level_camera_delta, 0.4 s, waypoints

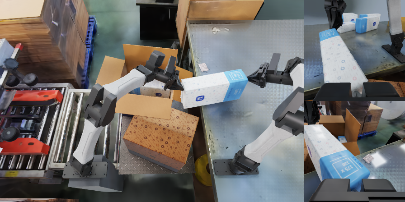R 476 729 521, -76 44 48, 48 -13 87, 0. L 149 749 475, 93 27 -25, -26 -1 -97, 0. Camera 1212, 0 88 48, 100 0 0

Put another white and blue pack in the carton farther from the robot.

R429474467483492514500 L461442485494502494500
